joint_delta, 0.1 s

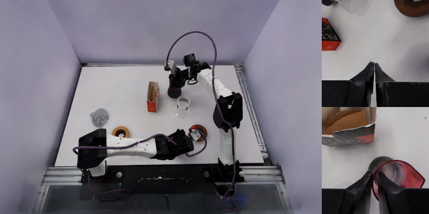R joints 19 124 112 -45 -34 -45, 469 -59 146, 25 69 -68, 96 -28 6, 8. L joints -81 98 66 -22 -41 -4, 169 -60 112, 72 -33 -61, -67 -55 -49, 0. Camera -164 13 953, 51 -1 -86, -1 -100 0

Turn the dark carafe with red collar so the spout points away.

R502495488515474486492 L490504489497491501500
